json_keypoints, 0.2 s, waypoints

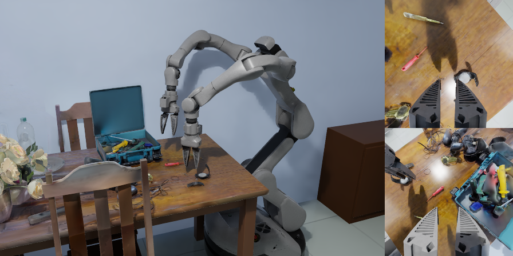R 573 -69 162, 15 17 -98, 73 -68 -1, 60. L 522 183 63, 0 -1 -100, -70 71 0, 48. Camera 1073 1679 850, -33 -88 -34, -94 35 0
{"right": {"points": [555.9, -89.2, 279.6, 543.9, -42.2, 162.7, 602.8, -96.6, 162.3]}, "left": {"points": [522.5, 183.8, 183.0, 498.1, 207.1, 62.9, 545.9, 158.7, 63.1]}}

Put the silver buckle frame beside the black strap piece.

{"right": {"points": [555.8, -89.1, 279.5, 543.5, -41.6, 162.7, 603.1, -96.8, 162.3]}, "left": {"points": [525.1, 181.8, 179.9, 505.2, 206.2, 59.9, 541.3, 154.2, 60.0]}}
